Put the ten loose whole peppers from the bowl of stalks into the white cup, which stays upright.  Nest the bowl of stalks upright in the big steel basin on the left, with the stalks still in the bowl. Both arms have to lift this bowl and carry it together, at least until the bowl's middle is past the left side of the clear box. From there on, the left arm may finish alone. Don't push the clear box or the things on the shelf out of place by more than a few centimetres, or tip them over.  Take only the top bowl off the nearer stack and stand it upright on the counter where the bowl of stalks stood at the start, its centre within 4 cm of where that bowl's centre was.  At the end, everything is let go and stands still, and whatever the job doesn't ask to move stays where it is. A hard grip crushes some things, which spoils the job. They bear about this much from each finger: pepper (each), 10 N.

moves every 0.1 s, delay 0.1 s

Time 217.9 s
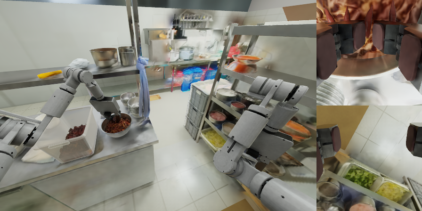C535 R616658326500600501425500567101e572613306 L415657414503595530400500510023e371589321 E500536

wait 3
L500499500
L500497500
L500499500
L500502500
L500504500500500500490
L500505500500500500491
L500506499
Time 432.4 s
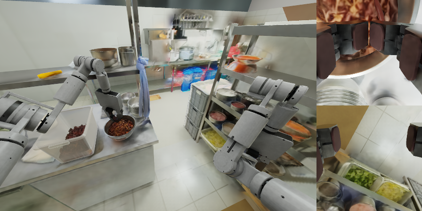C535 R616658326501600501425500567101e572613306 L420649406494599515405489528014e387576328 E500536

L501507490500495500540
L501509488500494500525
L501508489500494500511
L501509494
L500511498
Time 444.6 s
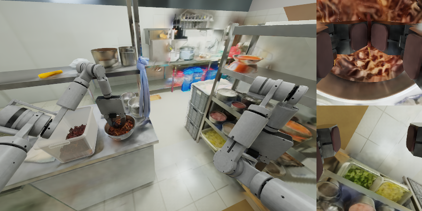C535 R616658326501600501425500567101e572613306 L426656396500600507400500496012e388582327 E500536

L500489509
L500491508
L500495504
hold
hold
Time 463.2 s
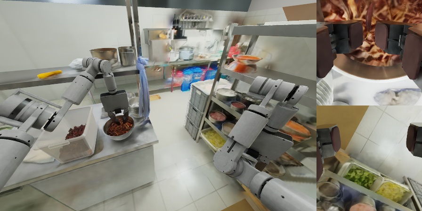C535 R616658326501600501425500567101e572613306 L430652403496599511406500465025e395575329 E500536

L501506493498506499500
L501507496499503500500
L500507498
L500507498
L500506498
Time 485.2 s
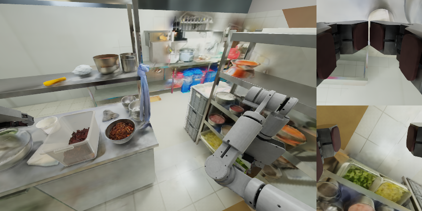C535 R611669329500600501425499567101e555612302 L296620374473576560409500459015e306588249 E500536

Re500503506
R500497499e500500507 L500497499
R500496499e499499509 L500496500e501510515
R500496500e499500511 L500496500e501513517
Re500502509 L502501501
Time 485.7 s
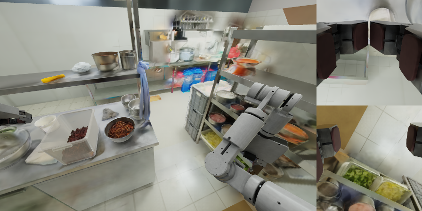C535 R615664331500600501426499567101e559608306 L300614376473575561409500460015e309586254 E500536

R500498499e499501508 L502504498
R500497499e499500510 Le499509515
R500497500e499501512 Le500512519
Re498502513 L503506500e498512516
Re498503514 L501505499e496510514
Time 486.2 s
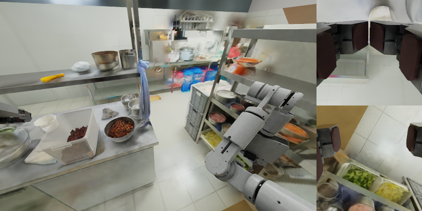C535 R616659326500600501426499567101e560603302 L302608372473575561408499460015e313584253 E500536

Re498503515 L499504498e495510514
Re497504516 L499504498e494511514
Re497504518 L499504499e493511515
Re497505519 L500503499e492510515
Re497505520 L500502499e490509515
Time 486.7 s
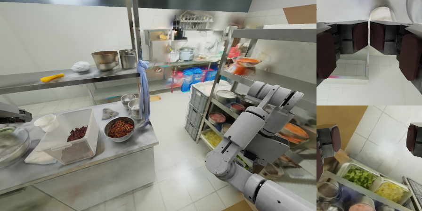C535 R616658326500600501426499567101e561603302 L302609372473575560408499460015e314587255 E500536

Re496505521 L499502499e489509515
Re496505523 Le488509516
Re495505524 Le487508517
Re495505525 Le487508517
Re496506523 Le488509517
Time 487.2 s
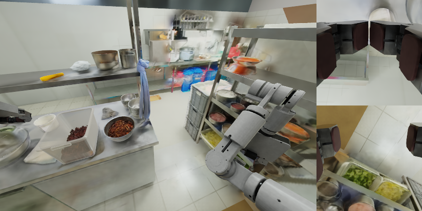C535 R616657327500600501426499567101e561603303 L302608372473575560408500460015e315588258 E500536

Re496503523 Le488506516
R500498499e495502523 Le486503515
R500498500e495501524 L500498500e485501513
Re495502523 Le485501512
Re495503523 Le485501512
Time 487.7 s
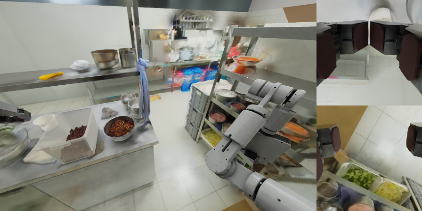C536 R612658326500600501425499567101e558604303 L298609372474575560408500460015e313591259 E500536

Re495503523 Le484502511
Re495503523 Le484501510
Re495503522 Le484501510
R500501499e500500500
R501503495497501500500e501500501
R503506491493502500500e502500502
R505509487490502500500e503500502
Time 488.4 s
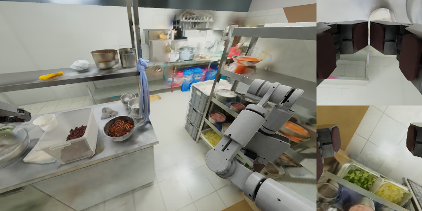C536 R612659325500600498426501567101e558604303 L298609372474575560408500460015e313591260 E500536

R506511482488503499500e503500502
R507511479485503498500e503500501
R507512477483502498500e504500502
R509512476482502498500e505500503
R510511475480501497500e506500503
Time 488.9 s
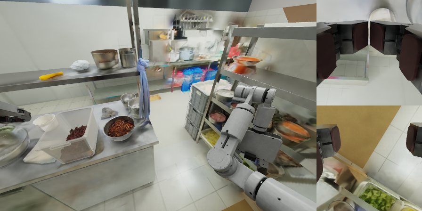C536 R616664314502596472430521568101e560604304 L298609372474575560408500460015e313591260 E500536

R511510476479499496500e506500503
R513509478479497495500e506500503
R514508481480496495500e507501503
R514508486481494494500e508501503
R514509491482492494500e507501503
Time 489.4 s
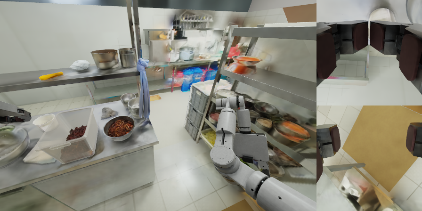C536 R622669303512579439431550552101e564603306 L298609372474575560408500460015e313591260 E500536

R513510497484489495500e507500503
R513512504486488495500e508501503
R510515510489487496500e509501503
R507518515491485497500e508501503
R504520520494484497500e507501502
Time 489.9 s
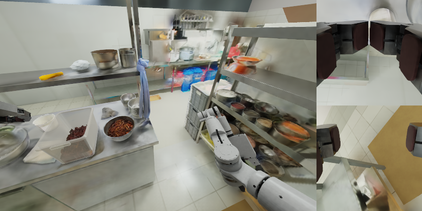C536 R629675304533559426430568522101e568604308 L298609372474576560408500460015e313591260 E500536

R499523524496484499500e507501502
R495524527498485500500e509501503
R489526529500485501500e508501503
R486525530502486502500e506502502
R482524529503487503500e505502501
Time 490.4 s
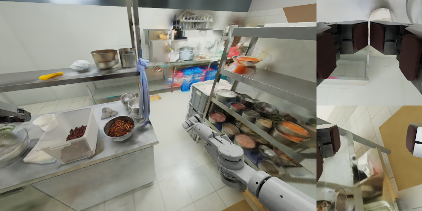C536 R627687318554555437429570500101e572604309 L298609372474576560408500460015e313591260 E500536

R481521527504488504500e503502500
R480519525504490504500e501501500
R482514522504492502500e509501503
R484512518503494503500e510501503
R487510511502496503500e505500502
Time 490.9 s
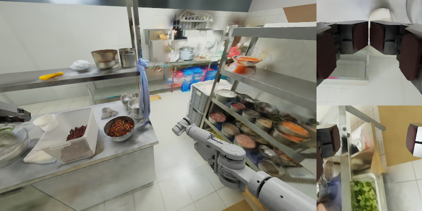C536 R617696332562563453426566491101e574605310 L298609372474576560408500460015e313591260 E500536

R494504508502498501500e503500501
R498501504e502501500
hold
hold
hold
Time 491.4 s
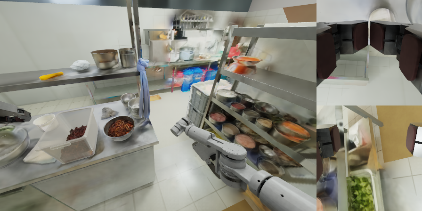C536 R615698334562565455425565491101e575604310 L298609372474576560408500460015e313591260 E500536

hold
hold
R499501501500499500500e500501500
R494504506501497501500e502501500
R486507514504496502500e504501501
R478510521506494504500e505502501
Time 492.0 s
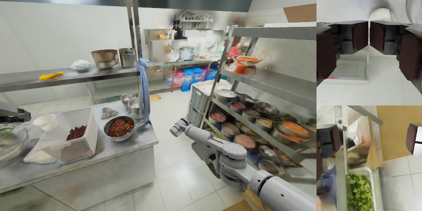C536 R613699336562566457424565490101e576604310 L298609372474576560408500460015e313591260 E500536

R470511527507491506500e506503500
R458513531509491508500e506502501
R448511536511490510500e506500502
R440504542514490512500e509501502
R432498544516491514500e511502502
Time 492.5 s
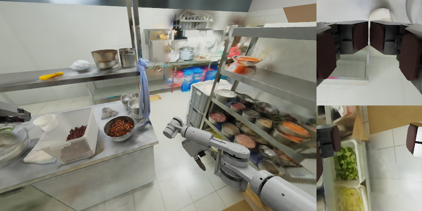C536 R593704352557579480418556488101e579605311 L298609372474576560408500460015e313591260 E500536

R424490545518492516500e510502502
R418478546519492519500e511502502
R416466544520494521500e512503502
R417453542520496522500e511502502
R421441538520497522500e510502501
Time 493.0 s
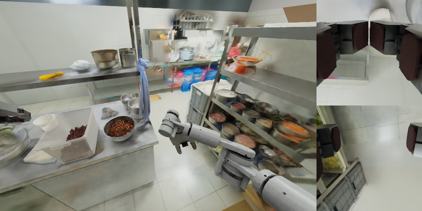C536 R551692376529594517405530493101e585606312 L298609372474576560408500460015e313591260 E500536

R428431534520498523500e510503501
R437425529519499523500e511503501
R448423523517500522500e510503501
R458424517515500521500e508502500
R468430512513501518500e507502500
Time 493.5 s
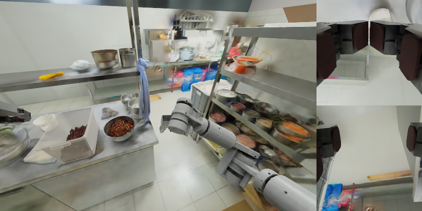C536 R518655393490586549400491496101e589607313 L298609372474576560408500460015e313591260 E500536

R478441508511501515500e505501500
R486456504508500511500e504502500
R493475501504500506500e502501500
R497491500e500499501
R499499500
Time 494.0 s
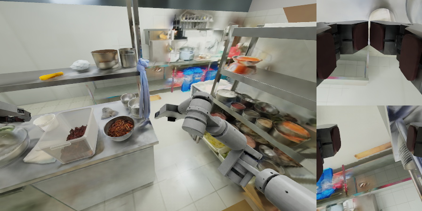C536 R510630396475574562404472495101e591608313 L298609372474576560408500460015e313591259 E500536

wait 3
B499504505
B498509511
B496514516
B496517519
B496519522
B496519523
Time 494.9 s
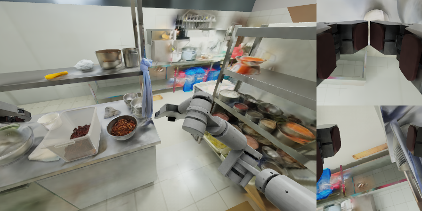C535 R508629399474574562404471494101e591606316 L297608373473576560409500460015e312589261 E500536

B496519523
B496519524
B496519524
B496519524
B496520524
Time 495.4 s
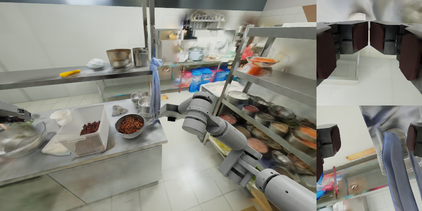C535 R507630400474574562404471494101e590607317 L296609373473576560409500459015e312591262 E500536

B497520524
B497520523
B497519524
B497519524
B496519524
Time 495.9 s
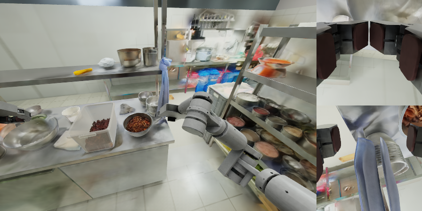C535 R506630393474574562404471494101e588607310 L294609368473576560408500460015e309591256 E500536

B496519524
B496519523
B496519523
B496519524
B496519524
